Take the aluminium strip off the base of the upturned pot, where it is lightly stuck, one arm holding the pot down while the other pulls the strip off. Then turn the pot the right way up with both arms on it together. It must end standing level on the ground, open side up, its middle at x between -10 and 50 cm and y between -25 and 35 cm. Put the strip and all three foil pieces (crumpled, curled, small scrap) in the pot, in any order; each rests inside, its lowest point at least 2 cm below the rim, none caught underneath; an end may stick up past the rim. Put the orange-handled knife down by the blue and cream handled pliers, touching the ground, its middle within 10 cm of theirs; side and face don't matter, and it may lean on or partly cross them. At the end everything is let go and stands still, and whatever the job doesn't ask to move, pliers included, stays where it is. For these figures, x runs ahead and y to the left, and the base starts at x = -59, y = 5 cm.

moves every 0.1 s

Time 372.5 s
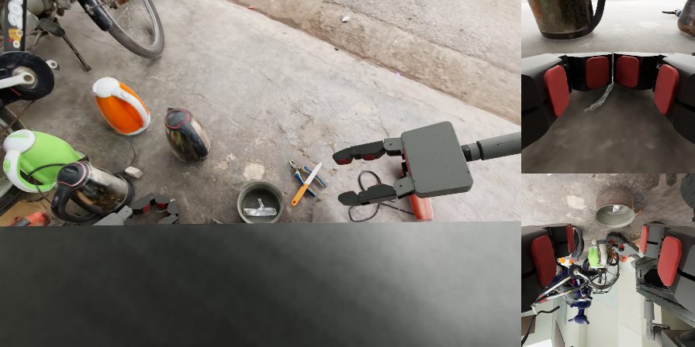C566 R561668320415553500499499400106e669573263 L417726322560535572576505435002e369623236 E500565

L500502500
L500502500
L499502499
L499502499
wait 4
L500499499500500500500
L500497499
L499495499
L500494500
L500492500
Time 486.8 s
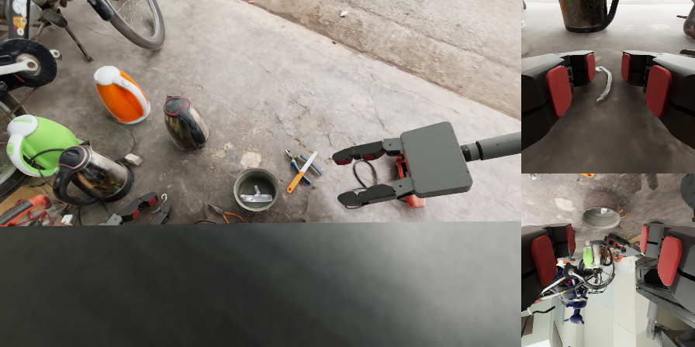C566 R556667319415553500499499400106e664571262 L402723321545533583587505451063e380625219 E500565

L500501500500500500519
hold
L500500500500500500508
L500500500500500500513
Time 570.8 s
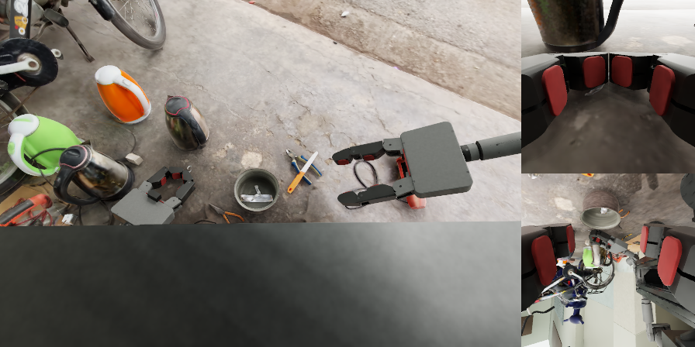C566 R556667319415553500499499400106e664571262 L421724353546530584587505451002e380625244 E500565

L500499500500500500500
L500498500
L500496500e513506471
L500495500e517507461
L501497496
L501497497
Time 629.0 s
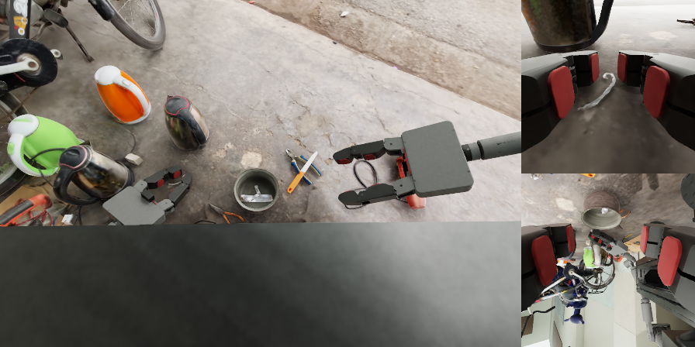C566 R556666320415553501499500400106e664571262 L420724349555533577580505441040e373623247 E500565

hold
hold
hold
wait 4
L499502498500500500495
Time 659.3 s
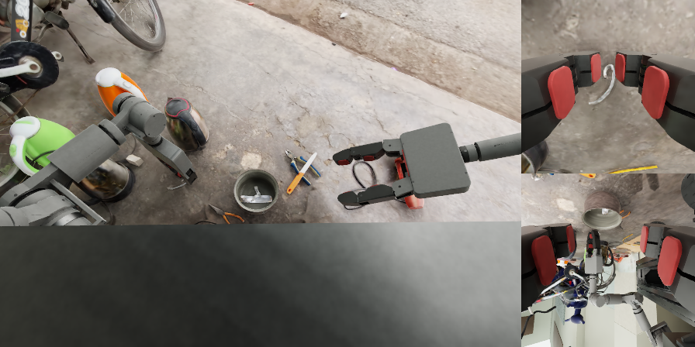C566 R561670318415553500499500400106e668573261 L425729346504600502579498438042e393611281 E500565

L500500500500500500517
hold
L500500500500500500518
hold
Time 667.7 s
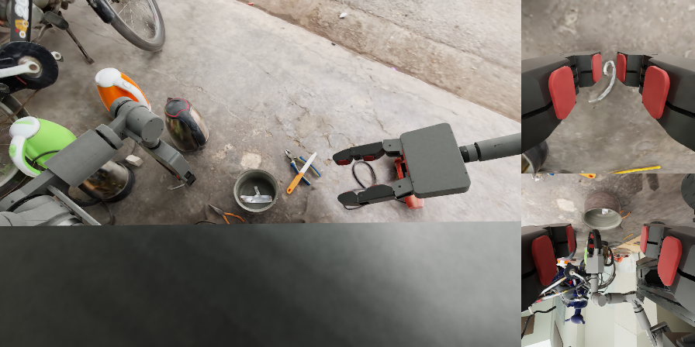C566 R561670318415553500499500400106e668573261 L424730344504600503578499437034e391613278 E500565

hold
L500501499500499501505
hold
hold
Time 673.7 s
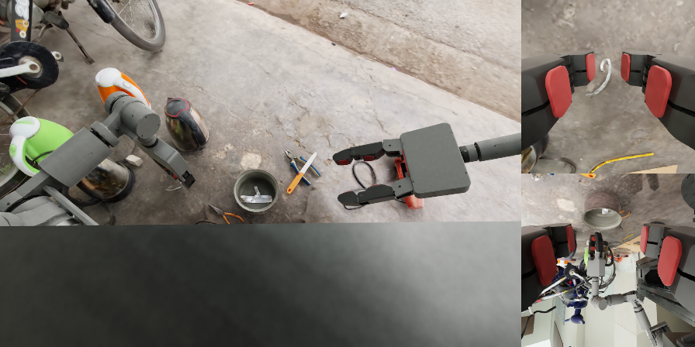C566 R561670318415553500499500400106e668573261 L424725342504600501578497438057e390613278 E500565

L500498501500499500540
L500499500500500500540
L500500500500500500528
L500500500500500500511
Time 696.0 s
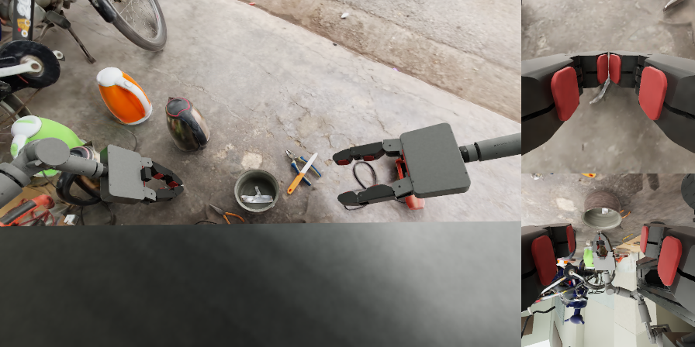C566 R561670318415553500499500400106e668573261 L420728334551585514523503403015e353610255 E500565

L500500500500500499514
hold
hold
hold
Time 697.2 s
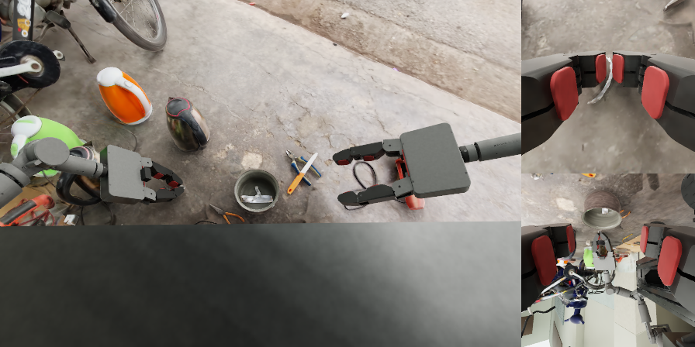C566 R561670318415553500499500400106e668573261 L420729334551585514523503403018e353610255 E500565

hold
L499500500500500500493
L499501500500500500494
L500501500500500500505
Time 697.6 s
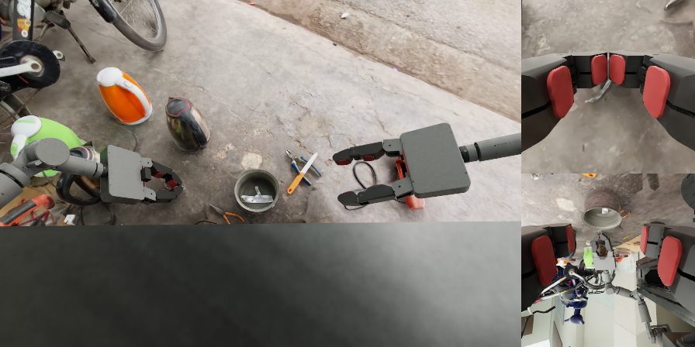C566 R561670318415553500499500400106e668573261 L420729334551585515523503403003e353610254 E500565

L500500501500500500505
L500500499500500500505
L500500499500500500505
hold
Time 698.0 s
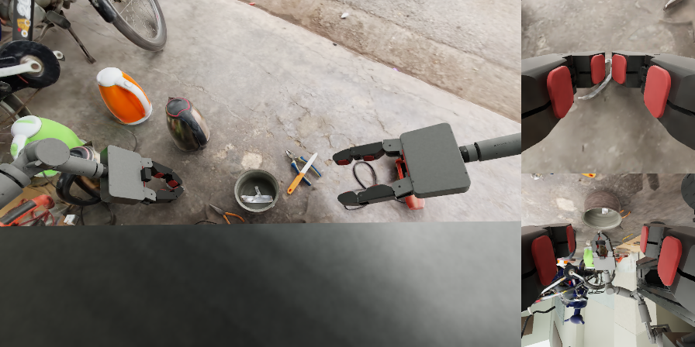C566 R561670318415553500499500400106e668573261 L420729334551585514522503403006e353610254 E500565

hold
L500501500500500500505
L500500500500500500505
L500500500500500500505
L500500500500500500505
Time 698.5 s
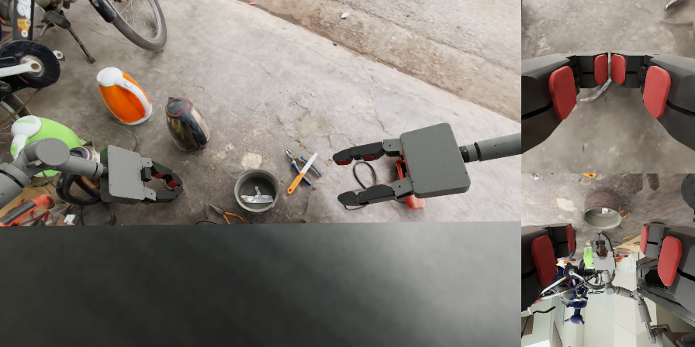C566 R561670318415553500499500400106e668573261 L420729334551585515523503403003e353610254 E500565

L500500500500500500505
L500500500500500500505
L500500500500500500505
L500500500500500500505
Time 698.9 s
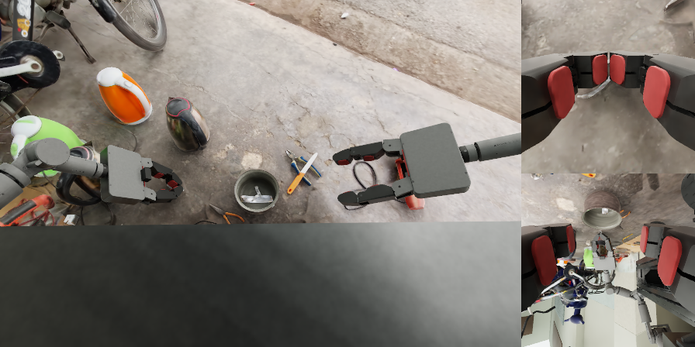C566 R561670318415553500499500400106e668573261 L420729334551585514523503403005e353610254 E500565

L500500500500500500505
L500500500500500500505
hold
hold
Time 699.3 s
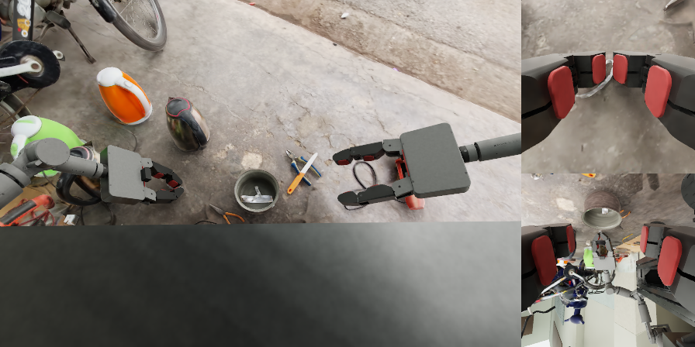C566 R561670318415553500499500400106e668573261 L420729334551585514523502403009e353610254 E500565

hold
hold
hold
hold
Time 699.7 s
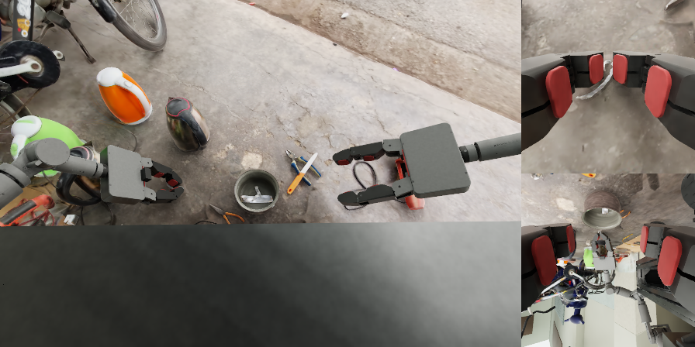C566 R561670318415553500499500400106e668573261 L420729334551585515523503403010e353610254 E500565

hold
hold
hold
hold
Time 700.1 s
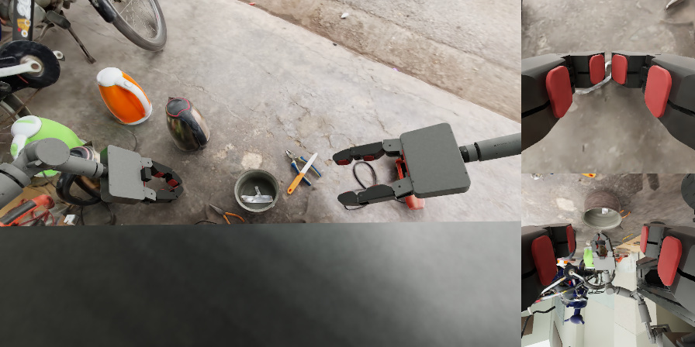C566 R561670318415553500499500400106e668573261 L420729334551585515523503403003e353610254 E500565

L500500500500500500505
L500500500500500500505
L502505494499501500505
L501502497500500500505
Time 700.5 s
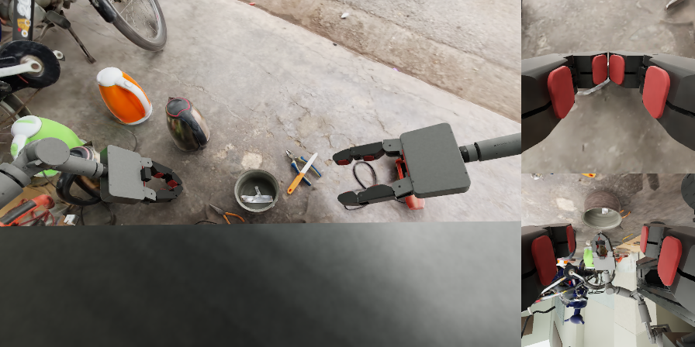C566 R561670318415553500499500400106e668573261 L420729334551585515523503403003e353610255 E500565

L500500500500500500505
L500500500500500500505
L500500500500500500505
L501500499500500500505
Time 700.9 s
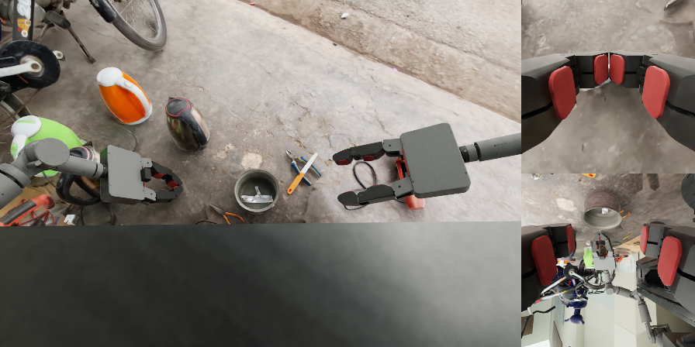C566 R561670318415553500499500400106e668573261 L420729334551585515523503403003e353610254 E500565

L500500500500500500505
L500500500500500500505
L500500500500500500505
hold
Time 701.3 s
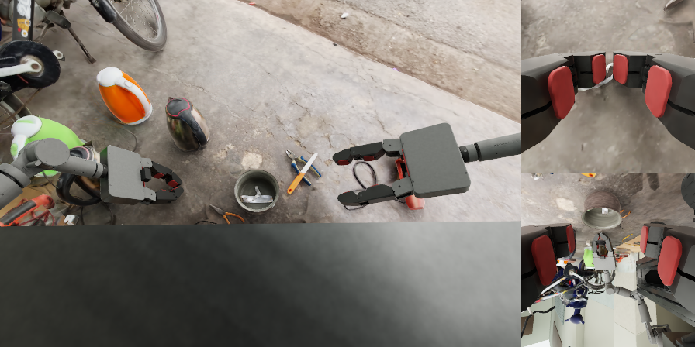C566 R561670318415553500499500400106e668573261 L420729334551585514523503403008e353610254 E500565

hold
hold
hold
hold
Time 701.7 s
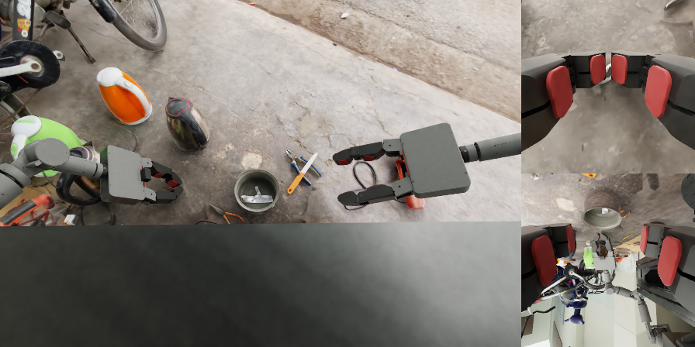C566 R561670318415553500499500400106e668573261 L420729334551585515523503403003e353610254 E500565

L500500500500500500505
L501500500500500500505
L501500500500500500505
L500500500500500500505
L500500500500500500505
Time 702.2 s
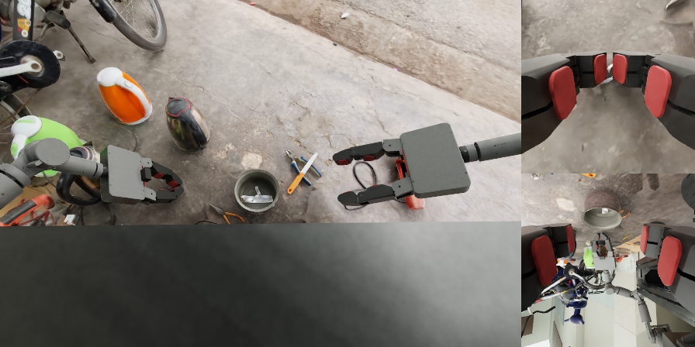C566 R561670318415553500499500400106e668573261 L420729334551585515523503403008e353610254 E500565

hold
hold
hold
hold
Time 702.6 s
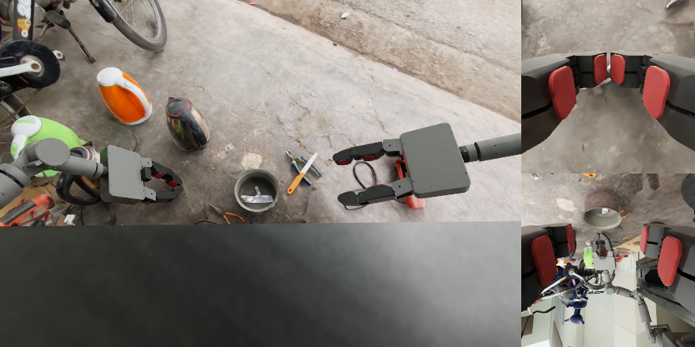C566 R561670318415553500499500400106e668573261 L420729334551585515523503403004e353610254 E500565

hold
L500500499500500500505
hold
hold
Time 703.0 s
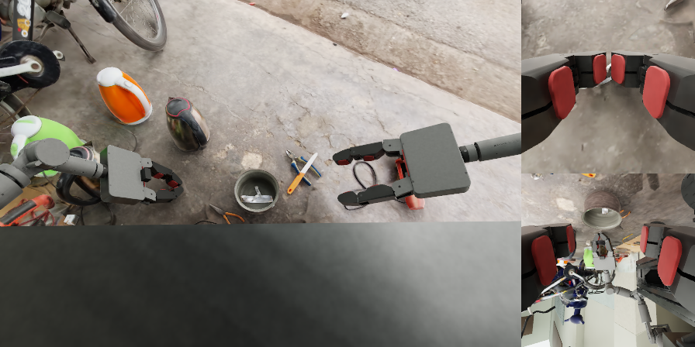C566 R561670318415553500499500400106e668573261 L420729334551585515523503403008e353610254 E500565

L500492500
L500485500
L500482500500500500508
L500482500500500500513
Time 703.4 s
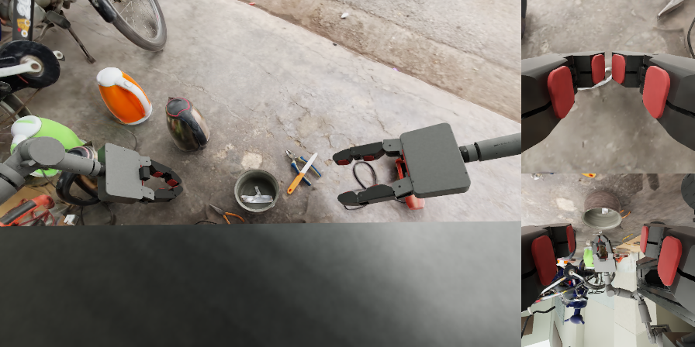C566 R561670318415553500499500400106e668573261 L420724333551585514522503403009e351609253 E500565

L500490500500500500507
L500497500500500500513
L500499500500500500513
L500500500500500500513
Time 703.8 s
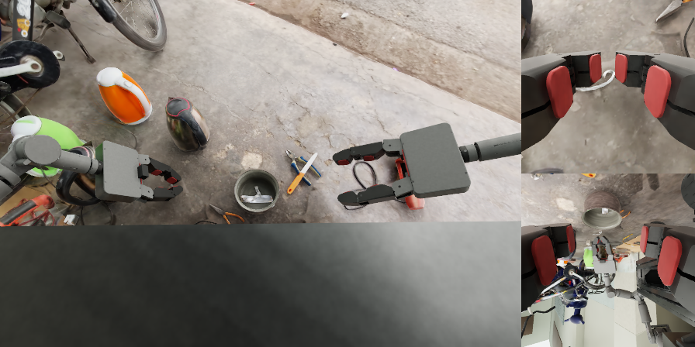C566 R561670318415553500499500400106e668573261 L421722334551585514522503403023e350608253 E500565

hold
hold
L500499500500500500505
L500499500500500500510
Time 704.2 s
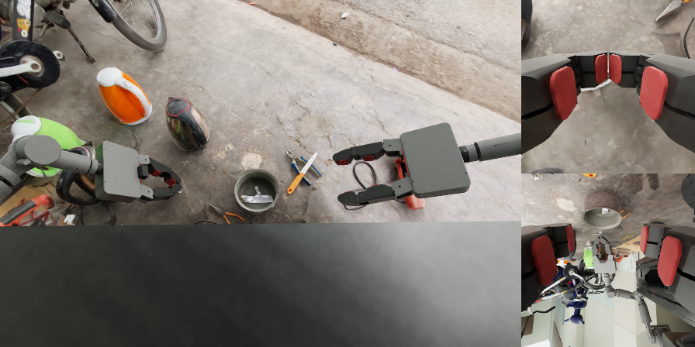C566 R561670318415553500499500400106e668573261 L420722333551585514522503403013e350608253 E500565

L500500500500500500513
L500500500500500500508
hold
hold
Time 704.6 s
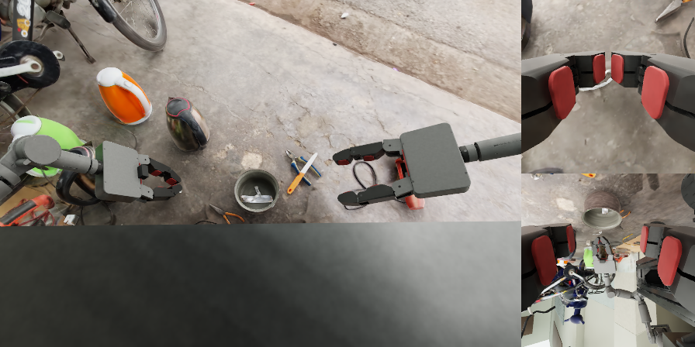C566 R561670318415553500499500400106e668573261 L420722333551585514522503403011e350608253 E500565

L500500500500500500505
L500500500500500500509
L500500500500500500510
L500500500500500500513
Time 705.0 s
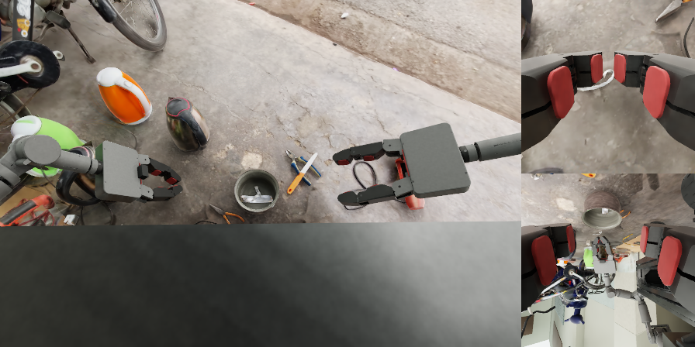C566 R561670318415553500499500400106e668573261 L420722333551585514522503403022e350608253 E500565

L500500499500500500507
hold
hold
hold
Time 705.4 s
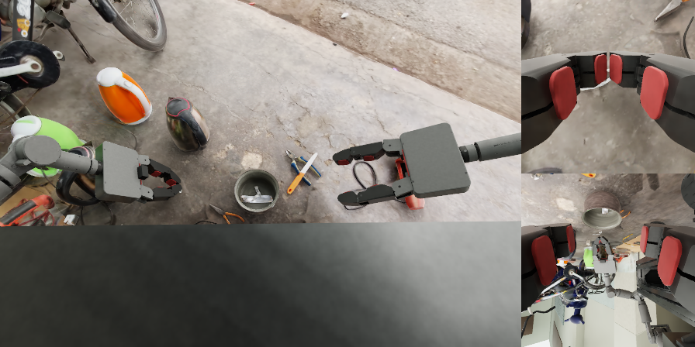C566 R561670318415553500499500400106e668573261 L420722333551585514522503403007e350608253 E500565

L500500500500500500510
L499500500500500500513
L500500500500500500508
hold
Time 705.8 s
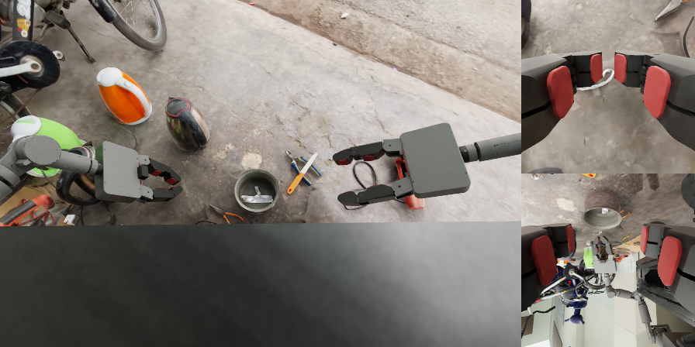C566 R561670318415553500499500400106e668573261 L420722333551585514522503403017e350608253 E500565

hold
hold
L500500500500500500511
L500500500500500500513
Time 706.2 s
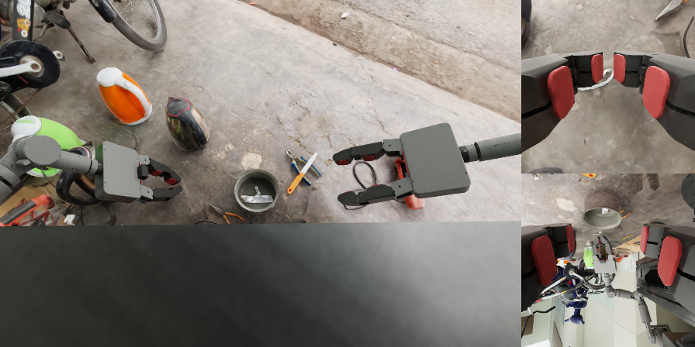C566 R561670318415553500499500400106e668573261 L420722333551585514522503403022e350608253 E500565

L500500500500500500508
hold
hold
L500500500500500500505
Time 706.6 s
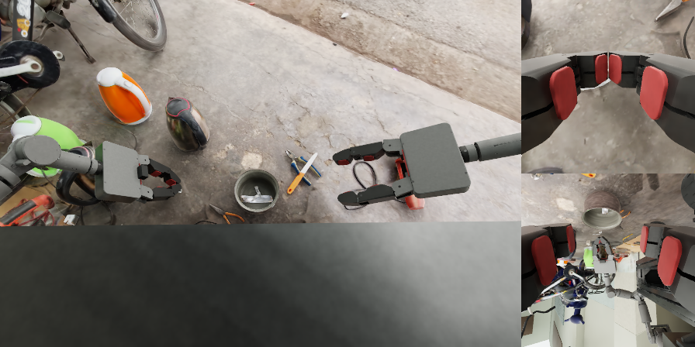C566 R561670318415553500499500400106e668573261 L420722333551585514522503403013e350608253 E500565

L500500500500500500513
L500500500500500500508
hold
hold
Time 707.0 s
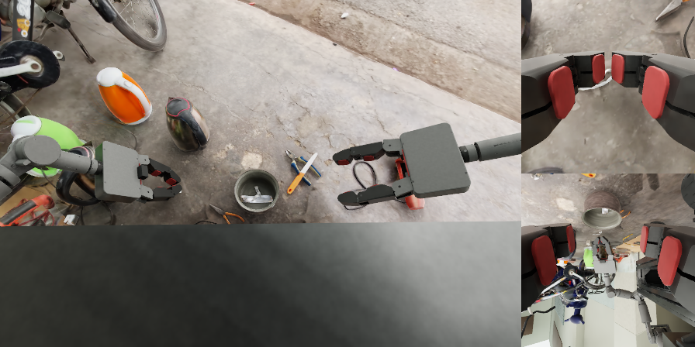C566 R561670318415553500499500400106e668573261 L420722333551585514522503403010e350608253 E500565

L500499500500500500505
L500499500500500500512
L500500500500500500513
L500500500500500500510
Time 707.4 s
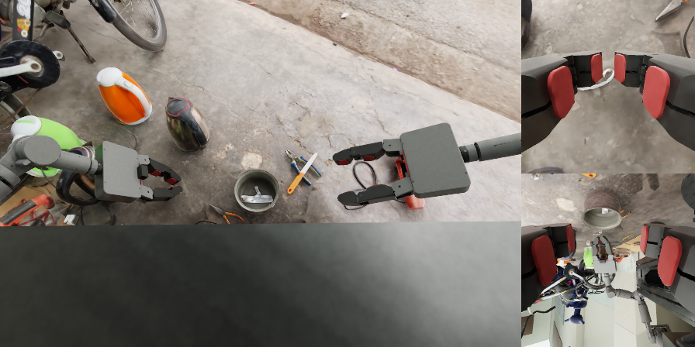C566 R561670318415553500499500400106e668573261 L420722333551585514522503403023e350608253 E500565

hold
hold
hold
L500500500500500500510
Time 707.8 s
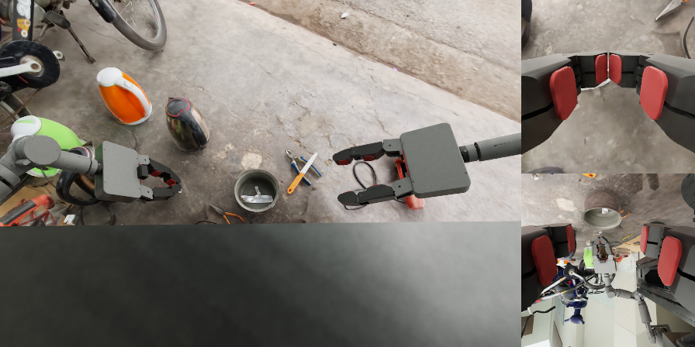C566 R561670318415553500499500400106e668573261 L420722333551585514522503403015e350608253 E500565

L500500500500500500513
hold
hold
hold
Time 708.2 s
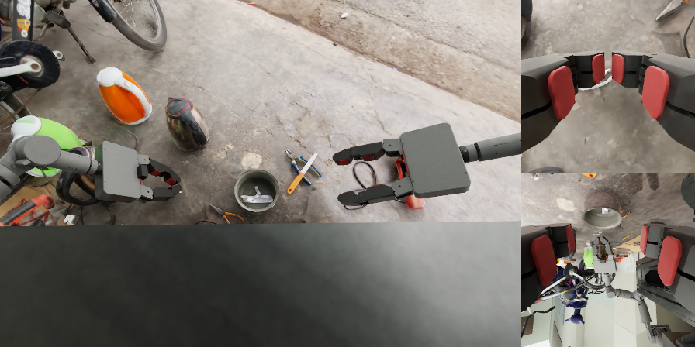C566 R561670318415553500499500400106e668573261 L420722333551585514522503403010e350608253 E500565

hold
L500500500500500500511
L500500500500500500513
L500500500500500500511
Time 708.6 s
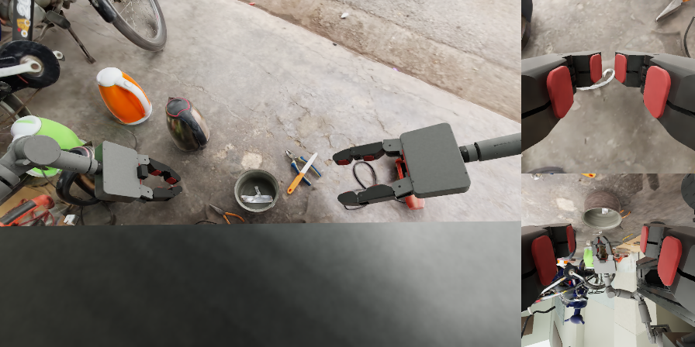C566 R561670318415553500499500400106e668573261 L420722333551585514522503403023e350608253 E500565

hold
hold
L500500500500500500505
L500500500500500500510
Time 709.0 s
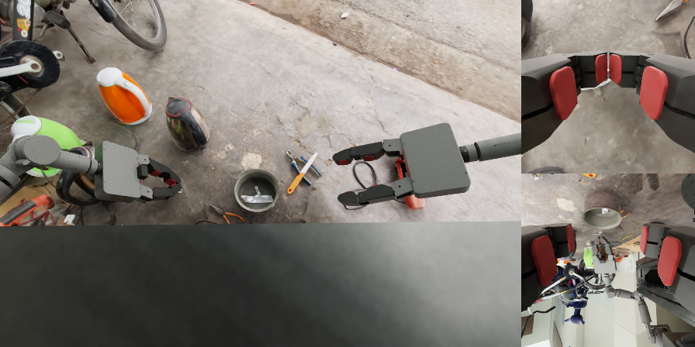C566 R561670318415553500499500400106e668573261 L420722333551585514522503403009e350608253 E500565

L500500500500500500513
L500500500500500500512
hold
hold
